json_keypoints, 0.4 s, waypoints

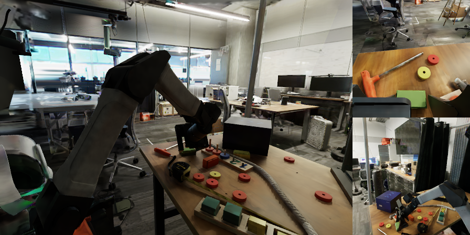R 488 153 19, 34 76 -56, 91 -40 0, 73. Camera -2 -329 316, 64 74 -22, 76 -65 1
{"arm": {"points": [448.2, 61.6, 85.7, 445.9, 171.6, 19.0, 530.9, 134.1, 18.9]}}

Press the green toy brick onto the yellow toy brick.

{"arm": {"points": [446.1, 61.4, 83.0, 443.6, 171.3, 15.9, 528.8, 132.7, 14.8]}}
